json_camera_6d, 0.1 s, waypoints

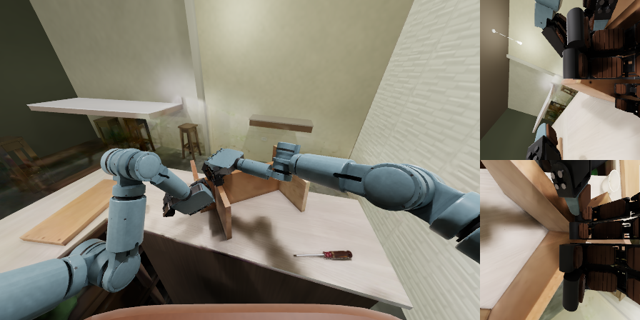R -100 88 617, -1 86 51, 53 44 -73, 0, tips -73 -89 89, -67 -95 101, -41 -92 86, -14 -82 62, 5 -92 53. L -208 107 583, -48 -60 64, 55 36 75, 120, tips -79 55 119, -106 189 104, -80 199 102, -12 82 60, 8 92 54. Base. Camera 561, 0 -86 -50
{"right": {"position": [-0.100, 0.088, 0.617], "rotation": [0.847, -0.260, 0.464, 0.531, 0.436, -0.727], "gripper": 0.000, "thumb": [-0.073, -0.089, 0.089], "index": [-0.067, -0.095, 0.101], "middle": [-0.041, -0.092, 0.086], "ring": [-0.014, -0.082, 0.062], "little": [0.005, -0.092, 0.053]}, "left": {"position": [-0.208, 0.107, 0.583], "rotation": [0.683, -0.713, -0.156, 0.548, 0.360, 0.755], "gripper": 0.120, "thumb": [-0.079, 0.055, 0.119], "index": [-0.106, 0.189, 0.104], "middle": [-0.080, 0.199, 0.102], "ring": [-0.012, 0.082, 0.060], "little": [0.008, 0.092, 0.054]}, "base": [0.000, 0.000, 0.000]}

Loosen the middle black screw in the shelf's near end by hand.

{"right": {"position": [-0.100, 0.088, 0.617], "rotation": [0.846, -0.272, 0.458, 0.533, 0.427, -0.730], "gripper": 0.000, "thumb": [-0.072, -0.088, 0.090], "index": [-0.067, -0.095, 0.101], "middle": [-0.041, -0.092, 0.086], "ring": [-0.014, -0.081, 0.062], "little": [0.005, -0.092, 0.053]}, "left": {"position": [-0.207, 0.106, 0.581], "rotation": [0.683, -0.713, -0.156, 0.548, 0.360, 0.755], "gripper": 0.124, "thumb": [-0.079, 0.055, 0.119], "index": [-0.106, 0.189, 0.104], "middle": [-0.083, 0.204, 0.099], "ring": [-0.012, 0.083, 0.061], "little": [0.008, 0.092, 0.053]}, "base": [0.000, 0.000, -0.001]}
